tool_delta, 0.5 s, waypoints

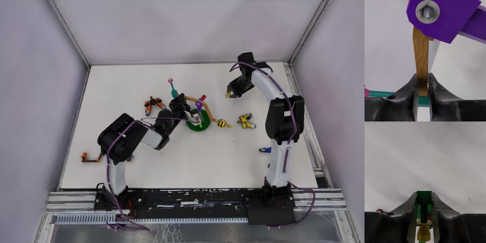R 206 877 623, -8 94 32, 52 31 -80, 19. L -20 831 578, 56 2 83, 29 93 -22, 12. Camera 968, -3 88 48, 100 3 0

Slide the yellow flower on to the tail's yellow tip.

R470543452490473549481 L501493473512466508488
